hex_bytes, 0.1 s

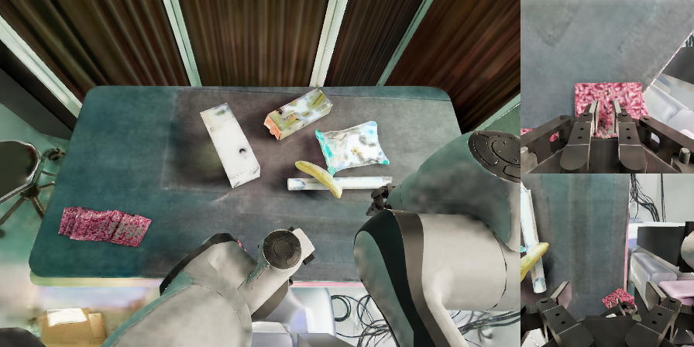R 229 565 118, -2 100 -3, 0 -3 -100, 85. L 33 831 85, -1 100 1, 56 1 -83, 17. Camera 866, -1 91 41, 100 1 0

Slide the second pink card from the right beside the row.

8008008008008008000027F8801822800800800CB6
